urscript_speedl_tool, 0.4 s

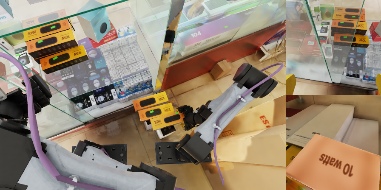R 218 885 196, -42 88 23, 33 39 -86, 72. L -298 340 135, -44 54 72, 86 2 52, 93. Camera 1137, 1 94 35, 100 -1 0

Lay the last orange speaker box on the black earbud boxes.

speedl(in_tool([-0.003, 0.001, 0.002, 0.00, -0.01, -0.01]), a=5) # right
rq_move(168) # right
speedl(in_tool([0.000, 0.000, 0.000, 0.00, 0.00, 0.00]), a=5) # left
rq_move(0) # left
